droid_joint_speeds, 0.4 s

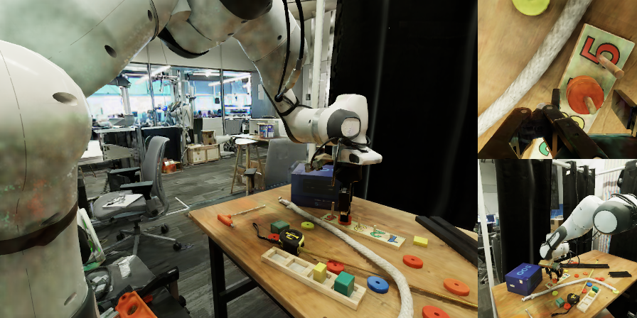R joints 13 45 -17 -92 15 135 61, 693 -15 37, 0 0 -100, 94 33 0, 52. Camera 34 -300 355, 64 74 -21, 75 -66 -3

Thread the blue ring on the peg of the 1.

[-0.01, 0.00, 0.01, 0.00, -0.01, 0.00, 0.00, 0.37]
